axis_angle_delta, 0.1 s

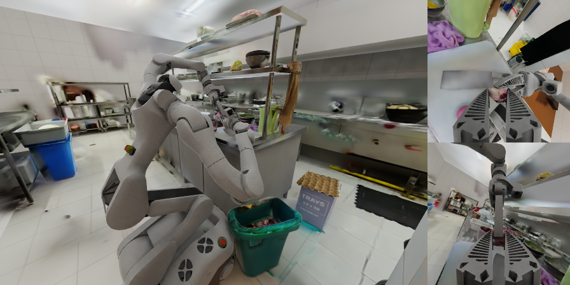R 462 99 164, 41 91 9, 83 -41 39, 31. L 464 107 167, 7 -59 -81, -55 -70 46, 49. Camera -283 -690 352, 60 72 -34, 77 -64 -1

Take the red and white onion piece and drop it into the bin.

right position: 0.1 0.0 -0.1; gripper: 2.5
left position: 0.1 0.0 0.0; rotation: 0.18 -0.95 0.26 0.1; gripper: 6.4
